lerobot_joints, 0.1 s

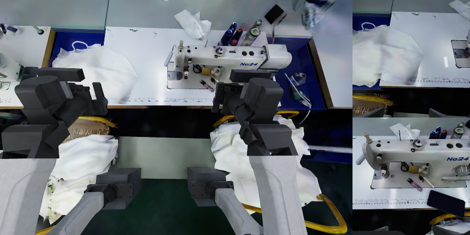R joints 0 73 72 -40 1 0, 343 -232 280, 75 -1 -66, -1 -100 0, 73. L joints 0 73 71 -41 0 1, 340 231 272, 74 0 -67, -1 -100 -2, 74. Camera 158 -27 756, 25 -6 -97, -1 -100 5
{"right_j1.pos": -0.1, "right_j2.pos": 72.8, "right_j3.pos": 72.3, "right_j4.pos": -40.4, "right_j5.pos": 0.5, "right_j6.pos": 0.0, "right_grip.pos": 99, "left_j1.pos": 0.1, "left_j2.pos": 73.0, "left_j3.pos": 71.2, "left_j4.pos": -40.6, "left_j5.pos": -0.1, "left_j6.pos": 0.9, "left_grip.pos": 100}

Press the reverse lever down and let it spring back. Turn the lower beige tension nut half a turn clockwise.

{"right_j1.pos": -0.6, "right_j2.pos": 72.5, "right_j3.pos": 71.3, "right_j4.pos": -38.0, "right_j5.pos": 0.0, "right_j6.pos": -0.4, "right_grip.pos": 99, "left_j1.pos": -0.9, "left_j2.pos": 72.5, "left_j3.pos": 69.8, "left_j4.pos": -37.3, "left_j5.pos": -1.7, "left_j6.pos": -3.6, "left_grip.pos": 100}
